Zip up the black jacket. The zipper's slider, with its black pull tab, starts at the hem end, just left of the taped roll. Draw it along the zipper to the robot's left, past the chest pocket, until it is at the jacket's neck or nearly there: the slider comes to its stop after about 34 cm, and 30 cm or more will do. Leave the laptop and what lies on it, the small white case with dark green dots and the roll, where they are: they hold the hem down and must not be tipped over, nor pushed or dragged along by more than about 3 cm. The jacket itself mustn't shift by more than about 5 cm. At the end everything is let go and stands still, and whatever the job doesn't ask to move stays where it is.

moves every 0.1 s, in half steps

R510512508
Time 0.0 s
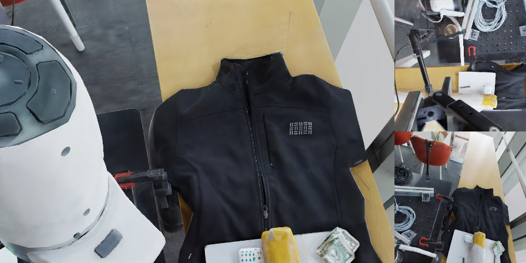C565 R469640275491599493488506599088e357585290

R520524515
R545556536501500498493
R568582554503502497493
R589610574503504497488
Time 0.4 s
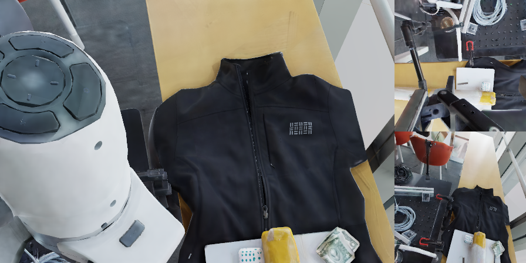C565 R475648279493600494487506599080e360583289

R601628584503504499494
R606638588503504499489
R608642588504504501494
R608644586504506499489
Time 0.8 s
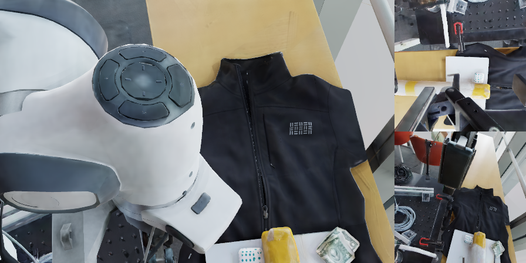C565 R489667291495600495487505599067e374577290

R609644585504506499494
R609646585504506499489
R609648585504506499493
R609650585504506501488
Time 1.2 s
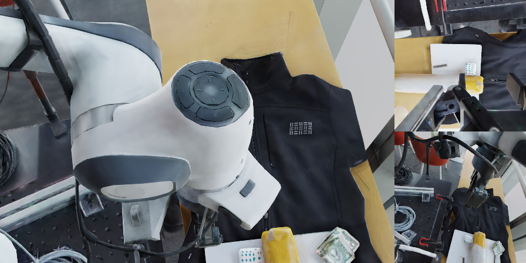C565 R503688302498600496488504599054e397572292

R611650585504506501493
R613652584504506499489
R615656585504506499494
R612660581504506499489
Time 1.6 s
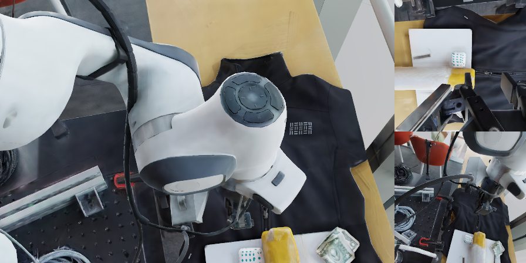C565 R517710313499600498489502599040e423575297

R611664579504504499494
R605664573504504499491
R598662566
R589654557
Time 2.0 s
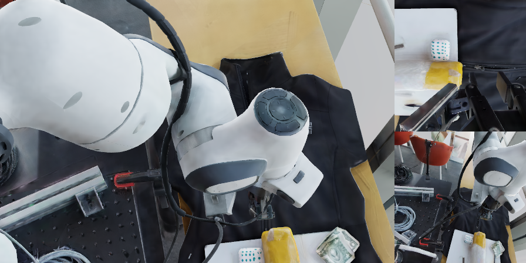C565 R528733323499600500490500599030e446586302

R580644550
R567626539
R560608530
R546580520
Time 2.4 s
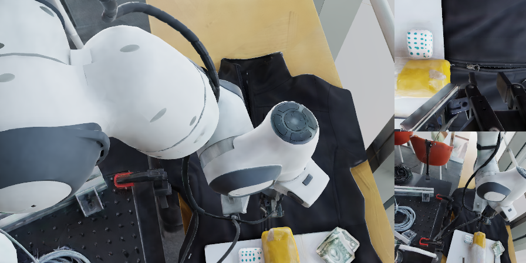C565 R535751329498600501490499600030e461599306

R539556511
R530532506
R525514502
R521504501
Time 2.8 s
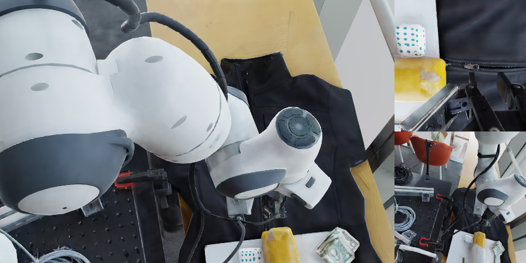C565 R537756330498600501490499600030e465604307

R517502499
R515502499
R511504499
R506504500
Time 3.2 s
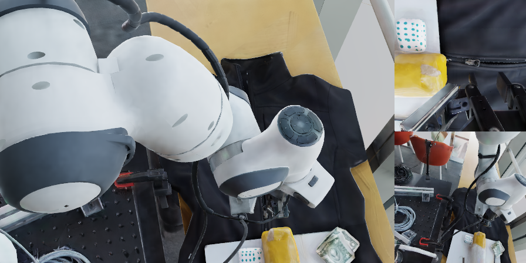C565 R539756330500600500491500600030e465605308

R504504499
hold
hold
hold
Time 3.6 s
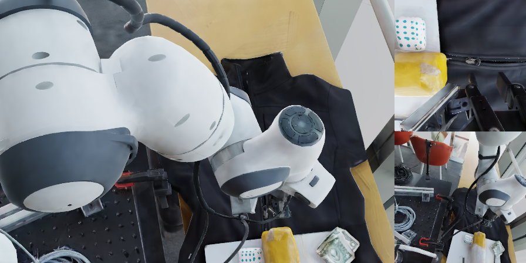C565 R539757330500600500491500600030e466605308

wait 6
R496508499
R495518496
R494536494
R494546492
R498542493
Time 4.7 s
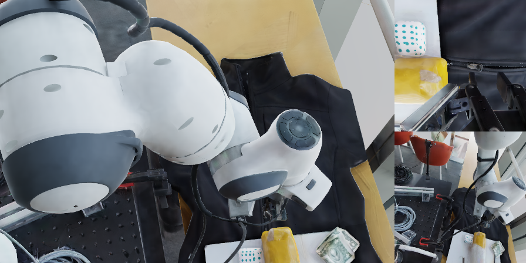C565 R538760329499600500491500600030e467607308

R502542494
R505536497
R507532498
R506526500
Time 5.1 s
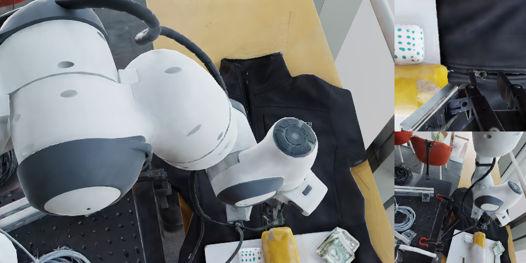C565 R537765329499600499491500600030e469610308

R506522500
R506522500
R506522500
R506520500
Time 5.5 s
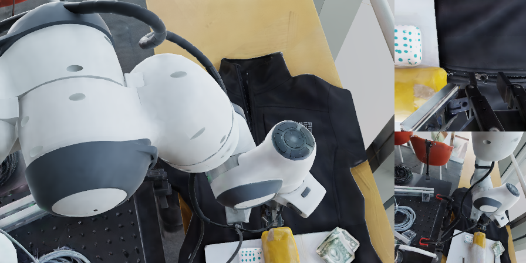C565 R537768329499600500491500600030e470612309

R506518500
R508516501
R508512501501500496469
R506508500501500496469
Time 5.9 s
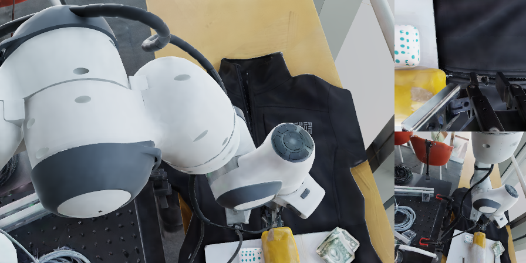C565 R537769329499600500491500600023e471614309

R506506500501500498473
R504504499501500498482
R504504499501500498492
R504504499501500498493
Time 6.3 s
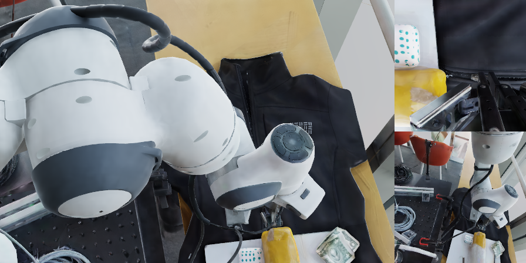C565 R538770329499600500491500600007e471614309

R504504499501500498493
R504502499501500498493
R504502499
R504502499
R504502499
R504502499
R504502499
R504502499
R504502499
R504502499
R504502499
R504502499
R504502499
R504502499
R504502499
R504502499
R504502499
R504502499
R504502499
R503502511
R503502522
R499502552
R497502579
R495502612
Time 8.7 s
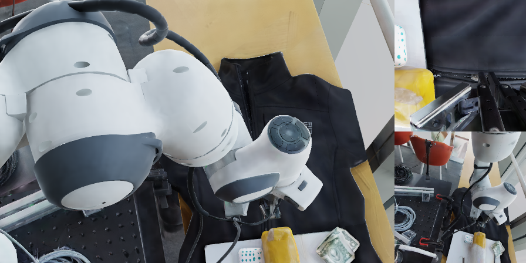C565 R537770333500600500491500600007e470614311

R491502634
R491502647
R491502649
R491502649
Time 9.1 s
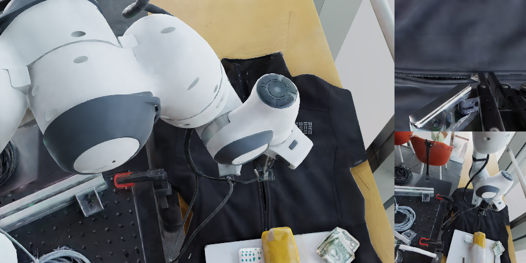C565 R535770356502600501490499600007e468617322

R490502646
R490502644
R490502644499504504493
R490502640499504504493
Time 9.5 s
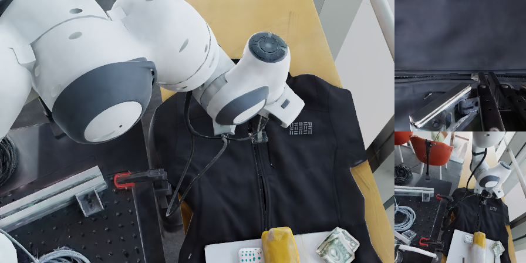C565 R533769377502600501490499599007e465621331

R491502636498504506493
R490502627498504506493
R491502621498504506493
R491502609498504506493
